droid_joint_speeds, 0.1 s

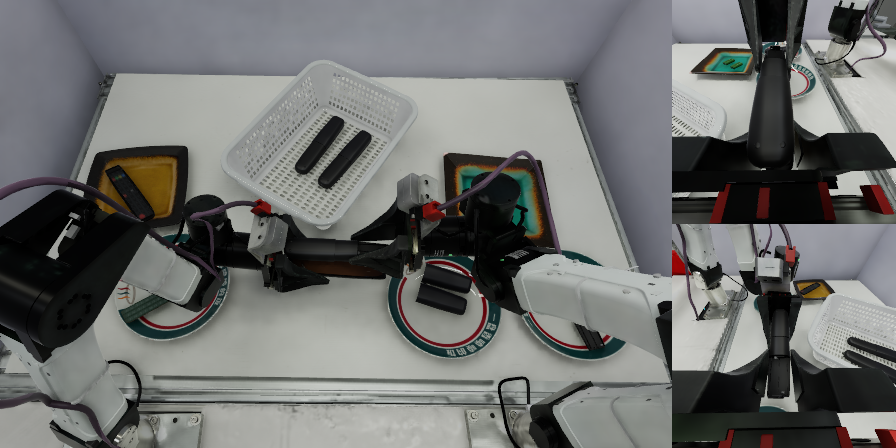R joints 23 86 31 42 -63 -13, 252 -37 159, 6 99 -11, 100 -6 0, 32. L joints -24 113 31 70 71 10, 251 18 88, -9 -99 -6, -100 9 2, 35. Camera 1 5 707, 47 -1 -88, -2 -100 1

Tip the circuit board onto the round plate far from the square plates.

[0.00, 0.02, 0.00, 0.01, 0.00, 0.00, 0.76, 0.00, 0.01, 0.00, 0.01, 0.00, 0.00, 1.00]
